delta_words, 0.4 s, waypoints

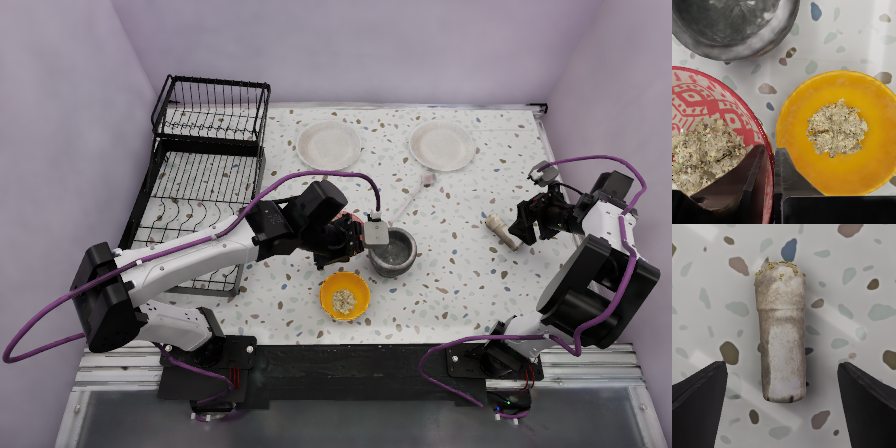R 433 843 479, -42 68 60, 82 0 57, 63. L 29 780 360, 66 74 14, 10 10 -99, 6. Camera 942, 1 87 49, 100 -1 0

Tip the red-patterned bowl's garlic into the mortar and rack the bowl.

R right 0 close 1 L right 64 up 23 near 21 tipnear 3 ccw 15 tipleft 2 close 6
